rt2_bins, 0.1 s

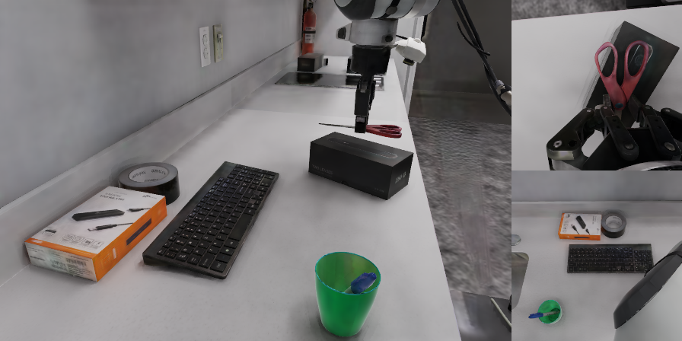R 387 -491 123, 0 0 -100, 9 100 0, 29. Camera 400 334 380, 24 -87 -42, -96 -27 0

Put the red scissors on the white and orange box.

0 129 129 128 128 128 127 255
